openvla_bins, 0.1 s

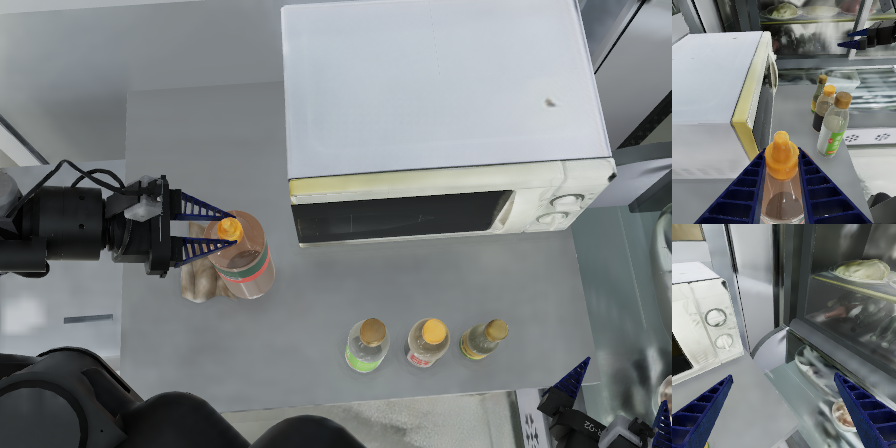R 371 207 860, 52 -70 49, 85 48 -21, 103. L -138 8 864, 94 3 35, 9 95 -31, 31. Camera 1124, 0 -32 -95

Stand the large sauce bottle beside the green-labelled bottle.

128 128 128 128 128 128 255 142 146 126 128 133 140 0
